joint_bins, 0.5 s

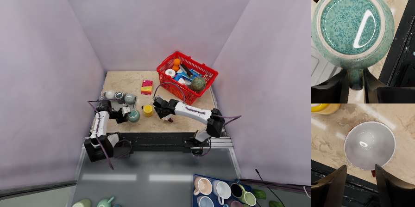R joints 58 89 70 -49 16 22, 197 -48 136, 40 14 -90, 51 -85 10, 52. L joints 14 59 39 -64 44 79, 166 247 109, 20 -66 -72, -94 -35 5, 20. Camera -164 18 969, 48 0 -88, -1 -100 0

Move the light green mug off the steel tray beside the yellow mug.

128 129 130 127 128 128 153 103 111 113 141 125 108 0
